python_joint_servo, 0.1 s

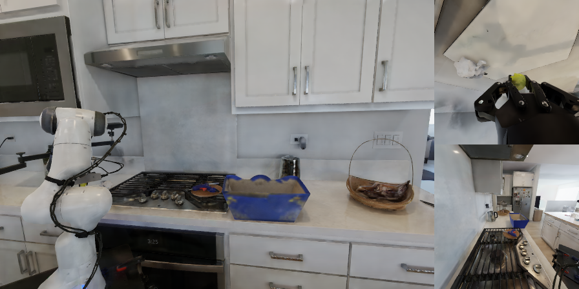R joints 67 23 22 -121 17 182 -31, 38 723 76, -8 62 -78, -99 -11 0, 34. Camera 51 -812 519, 54 82 -17, 83 -55 -3
arm.servo_j([1.167, 0.407, 0.390, -2.114, 0.304, 3.171, -0.537])
arm.gripper.move(0.034)

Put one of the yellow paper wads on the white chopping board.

arm.servo_j([1.242, 0.568, 0.328, -1.966, 0.281, 3.219, -0.527])
arm.gripper.move(0.000)
